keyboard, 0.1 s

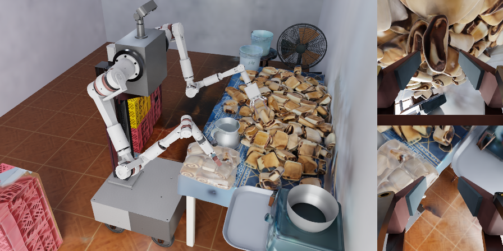R 138 1052 1236, 47 87 18, 36 0 -93, 50. L 489 1166 1876, 45 77 -44, 89 -44 13, 60. Base. Head 0 52. Camera 1324, 0 56 83, 100 0 0

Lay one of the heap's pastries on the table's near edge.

L> d1 f2 s1
